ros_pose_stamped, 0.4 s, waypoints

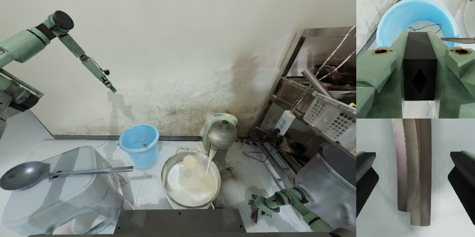R 377 -524 44, 15 -10 -98, -58 -82 0, 53. L 794 400 747, 24 -31 -92, -81 -59 -1, 0. Base. Camera 102 -3 1013, 81 1 -58, 0 -100 -2
right_pose: {position: {x: 0.3770, y: -0.5238, z: 0.0439}, orientation: {x: 0.949, y: -0.302, z: 0.086, w: 0.027}}
right_gripper: {position: 0.0532}
left_pose: {position: {x: 0.7941, y: 0.4004, z: 0.7473}, orientation: {x: 0.872, y: -0.447, z: 0.181, w: 0.086}}
left_gripper: {position: 0.0000}
base: {forward: 0.0000, left: 0.0000, turn_left: 0.000}

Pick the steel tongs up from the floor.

right_pose: {position: {x: 0.3802, y: -0.5271, z: 0.0197}, orientation: {x: 0.949, y: -0.301, z: 0.086, w: 0.027}}
right_gripper: {position: 0.0553}
